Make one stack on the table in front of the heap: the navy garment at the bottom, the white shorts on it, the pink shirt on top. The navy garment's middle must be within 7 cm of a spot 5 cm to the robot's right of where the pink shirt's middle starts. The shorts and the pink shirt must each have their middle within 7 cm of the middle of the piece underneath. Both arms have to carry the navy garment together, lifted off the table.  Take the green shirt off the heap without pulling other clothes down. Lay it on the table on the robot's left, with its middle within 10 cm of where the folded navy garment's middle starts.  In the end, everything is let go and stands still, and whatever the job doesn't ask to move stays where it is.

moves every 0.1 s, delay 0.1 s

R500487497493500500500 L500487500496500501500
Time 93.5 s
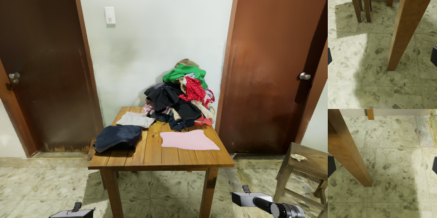C524 R602693396499567574600502499082e608656254 L397702381501566575600497501082e390659237 E500524

R499473495487500499500 L504479496491501501500
R499448500486500498500 L505459498488502501500
R498438500484499499500 L505448498485502501500
R499433502487499499500 L505442499485502501500
R499430504490499499500 L505439501488502501500
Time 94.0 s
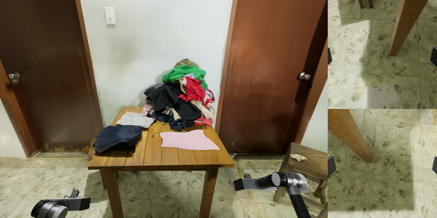C524 R602675392499585552600501499082e608649272 L396683380499580560600500501082e387656253 E500524

R499431504491500499500 L505439502490501500500
R499432505493500500500 L504441501491501499500
R493437502495500500500 L505440502492501499500
R486442499496500499500 L505439501492501500500
R473454493 L511443501493501500500
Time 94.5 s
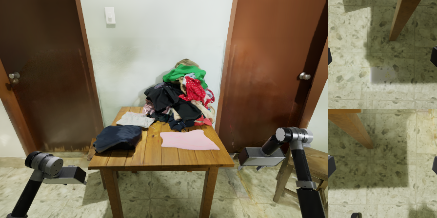C524 R601641391500593537600501498082e607633298 L396650380499590544600501501082e388645283 E500524

R462461489 L516446499493501500500
R451470484502499500500 L527450498495502499500e527469540
R445475481503499500500 L534455497497501499500e532472533
R442477479503499500500 L544458496
R442476479504499500500 L548460495
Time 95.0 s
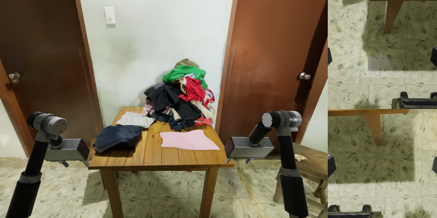C524 R578625383500593538600501498082e594627305 L407622379500593536600499502082e398627306 E500524

R443478479504499500500 L549462495
R441477478504499500500 L550461494
R441476478504498500500 L550460494
R441476478505498500500 L550460494e526465518
R455482483504499500500 L539470495e514472514
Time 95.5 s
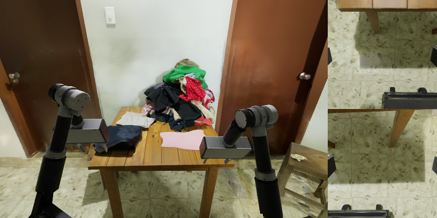C524 R548614372500590544600501499082e576624306 L432601377501594535600499502082e415612317 E500524

R467486488 L528479496
R483492494 L516491497
R495496499 L506500498
R499498500 L503503498
R499498500 L503503497
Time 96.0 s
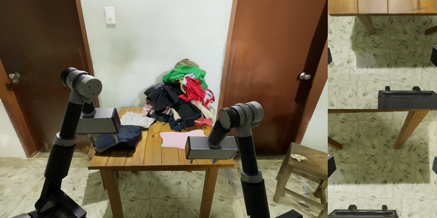C524 R536609367499589546600501500082e567621305 L441592376501593536600499501082e420603321 E500524

L502502498
Le496500501
Le495500501
R500493500e500493500 L500493500e498493501
R500486500e500486500 L500486500e499486500
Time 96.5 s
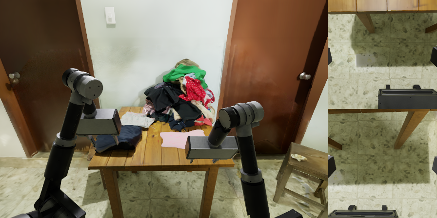C524 R537608367500589546600501500082e567620306 L442592375501594535600499500082e420603321 E500524

R499483500e501482498 L500483500e498483499
R499483500e502481494 L500483500e497482496
R500482500e502479494 L500482500e498480496
R500482500e502480495 L500483500e498481497
R499482501e503480494 L500483500e497481495
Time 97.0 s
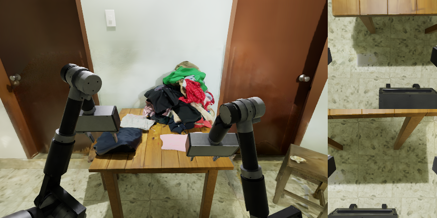C525 R539608370499589546600501501082e570621310 L443592377500594535600499502082e423603323 E500524

R500481500e503478494 L501482499e498480495
R500483500e504479492 L501483500e497480494
R500482500e504478491 L500482500e497479494
R500482500e503478493 L500482500e497480495
R500481500e503479495 L501482500e498480496
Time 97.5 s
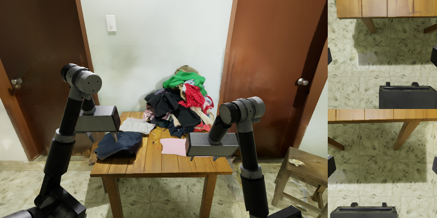C525 R538610371499589546600501500082e568623311 L442594378500594534600499501082e421606325 E500524

R500481500e502480496 L500482500e498481497
R499489500e502487494 L500489499e498488496
R500495500e503492494 L500495499e497493496
Re503496494 Le497497496
Re502497494 Le498498496
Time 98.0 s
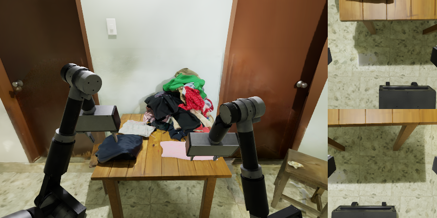C525 R538613367499589546600501500082e569626307 L443597374500594535600499501082e422608321 E500524

Re502497494 Le498498496
Re503497494 Le498498496
Re503497494
Re503497494
Re503497494
Re503497494
B505501499
B510502498
B514503497
B518504497
B519504497
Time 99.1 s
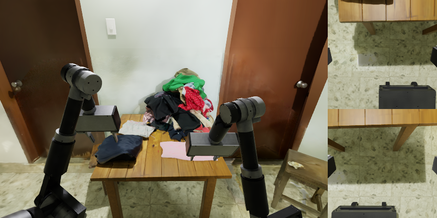C524 R537608368500589546600501498082e566621308 L442592377501594535600499499082e420604324 E500524

B519504497
B519504497
B519504497
B519504497
B519504497
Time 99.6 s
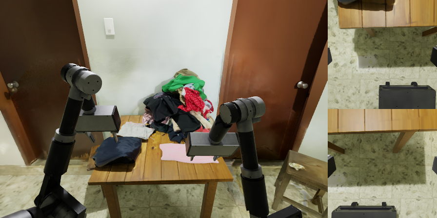C524 R535610369500589546600501500082e565623309 L439594377501594535600499501082e418605323 E500524

B519504497
B519505497
B520505497
B520505497
B520504497
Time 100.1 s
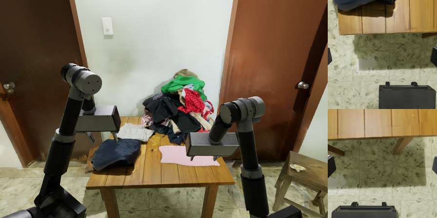C524 R537609369500589546600501500082e567622309 L442593377501594535600499501082e421605323 E500524

B519504497
B519504497
B519504497
B519505497
B519505497
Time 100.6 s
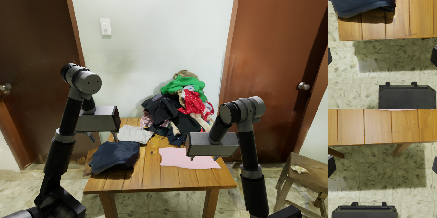C525 R539609369500589546600501499082e568622309 L443593377501594535600499500082e421604324 E500524

B519505497
B519504497
B519504497
B519504497
B520505497
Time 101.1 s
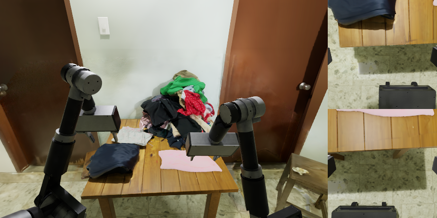C524 R539609372500589546600501500082e569622312 L444593380501594535600499501082e422604327 E500524

B520505497
B520505497
B519504497
B519504497
B519504497
